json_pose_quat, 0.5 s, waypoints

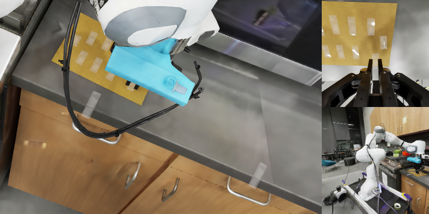R 428 -264 187, 0 1 -100, -46 -89 -1, 13. Camera 3 2 1008, 39 -33 -86, -13 -95 30
{"arm": {"position": [0.428, -0.264, 0.187], "rotation": [0.007, -0.971, 0.238, 0.002], "gripper": 0.013}}

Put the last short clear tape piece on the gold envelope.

{"arm": {"position": [0.439, -0.258, 0.177], "rotation": [-0.001, -0.968, 0.250, 0.002], "gripper": 0.000}}
